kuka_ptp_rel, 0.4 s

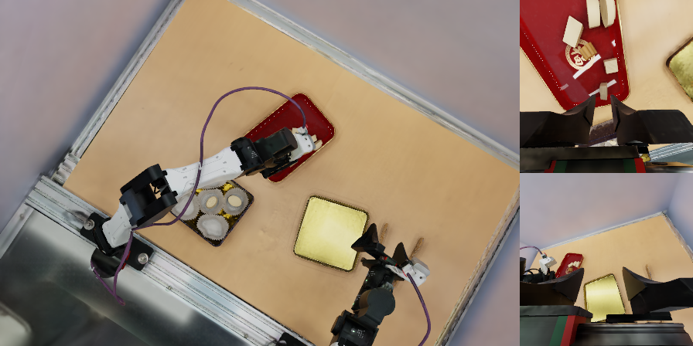R joints 2 58 35 12 -1 20, 361 -277 235, 98 6 -20, -2 -94 -34, 81. L joints -32 122 92 -35 0 1, 405 59 49, 36 -23 -91, -53 -85 0, 33. Camera 183 -42 1485, 12 8 -99, 52 -85 0

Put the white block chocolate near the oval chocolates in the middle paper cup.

L: PTP_REL {A1 -0.04, A2 2.05, A3 0.89, A4 -0.30, A5 -0.28, A6 0.38}
L: GRIP(33.3)
